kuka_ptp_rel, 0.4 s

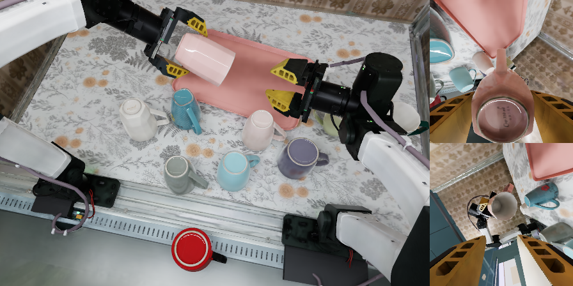R joints 5 64 28 21 -69 96, 245 -114 226, 22 97 -11, -37 -2 -93, 45. L joints -25 85 71 -42 45 -86, 288 62 229, 11 -80 -59, 72 -34 61, 76. Camera -119 -67 701, 40 8 -91, 20 -98 0

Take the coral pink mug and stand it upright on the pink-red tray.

R: PTP_REL {A1 2.71, A2 1.66, A3 -1.40, A4 9.06, A5 2.48, A6 5.08}
R: GRIP(45.8)
L: PTP_REL {A1 -1.08, A2 -0.01, A3 -3.92, A4 9.87, A5 3.27, A6 -8.13}
L: GRIP(34.8)
